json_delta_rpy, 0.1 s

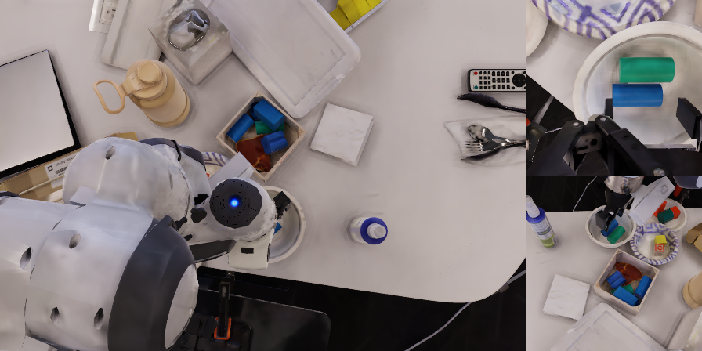R 326 -155 68, -8 -12 -99, 78 -63 1, 65. Camera 338 -153 1177, 8 1 -100, 17 -98 0

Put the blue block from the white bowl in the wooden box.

{"arm": {"position": {"x": -0.6, "y": -0.3, "z": -3.2}, "rotation": {"roll": 0.1, "pitch": 0.1, "yaw": -0.1}}}
